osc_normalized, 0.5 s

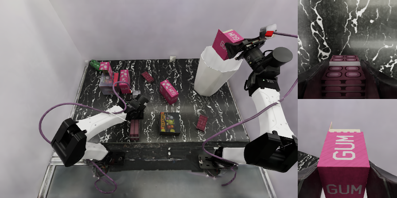R 446 -305 442, 90 39 20, 38 -92 8, 54. L 242 156 81, 52 7 -85, 4 -100 -6, 48. Camera -103 45 850, 51 4 -86, 3 -100 -2

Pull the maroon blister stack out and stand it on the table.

[0.147, -0.194, -0.038, 0.006, 0.002, -0.040, 0.71, 0.000, 0.000, 0.000, 0.000, 0.000, 0.000, 0.89]
